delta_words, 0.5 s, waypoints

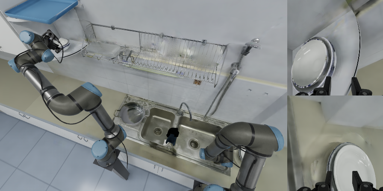R 751 1253 380, 73 67 15, 64 -59 -50, 34. L -691 670 980, 2 72 69, 66 51 -55, 34. Camera 1400, -3 80 59, 100 4 0

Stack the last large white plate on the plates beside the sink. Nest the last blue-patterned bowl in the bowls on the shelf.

R left 8 up 8 near 2 tipaway 0 close 1 L right 2 near 14 tipaway 1 close 1
